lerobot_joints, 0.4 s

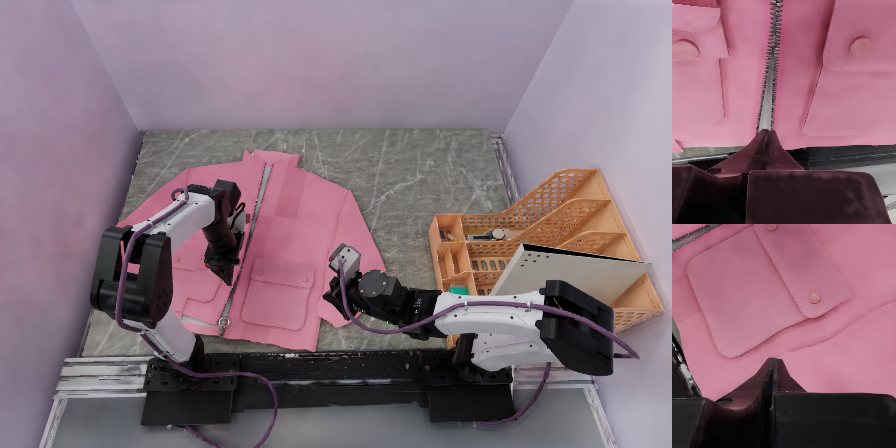R joints 68 69 25 17 9 14, 146 7 111, 48 75 -45, 79 -59 -14, 0. L joints -13 95 60 -61 4 -7, 209 238 65, -11 -6 -99, -9 -99 7, 0. Camera -183 16 968, 51 -3 -86, -2 -100 2
{"right_j1.pos": 68.2, "right_j2.pos": 69.1, "right_j3.pos": 24.8, "right_j4.pos": 16.8, "right_j5.pos": 9.3, "right_j6.pos": 13.6, "right_grip.pos": 0, "left_j1.pos": -12.6, "left_j2.pos": 94.7, "left_j3.pos": 59.7, "left_j4.pos": -60.8, "left_j5.pos": 4.3, "left_j6.pos": -7.1, "left_grip.pos": 0}

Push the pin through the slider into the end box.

{"right_j1.pos": 73.1, "right_j2.pos": 85.7, "right_j3.pos": 32.6, "right_j4.pos": 29.8, "right_j5.pos": 2.6, "right_j6.pos": 5.1, "right_grip.pos": 0, "left_j1.pos": 0.3, "left_j2.pos": 88.5, "left_j3.pos": 57.1, "left_j4.pos": -59.7, "left_j5.pos": -0.8, "left_j6.pos": 8.4, "left_grip.pos": 0}
